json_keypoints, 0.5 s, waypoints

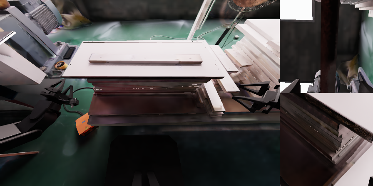R 424 -406 251, 64 61 -46, 69 -72 1, 81. L 487 403 224, 99 -14 1, 0 0 -100, 52. Base. Camera 222 26 588, 51 1 -86, 1 -100 -1
{"right": {"points": [346.7, -479.6, 306.5, 389.0, -370.1, 250.3, 458.8, -442.7, 251.7]}, "left": {"points": [367.8, 419.6, 223.6, 486.8, 402.5, 188.3, 486.4, 402.7, 260.1]}, "base": [0.0, 0.0, 0.000]}

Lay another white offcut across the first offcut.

{"right": {"points": [257.5, -443.1, 251.4, 352.2, -375.4, 192.8, 370.4, -475.7, 194.9]}, "left": {"points": [367.8, 419.4, 223.4, 486.8, 402.4, 188.1, 486.4, 402.5, 260.0]}, "base": [0.0, 0.0, 0.001]}
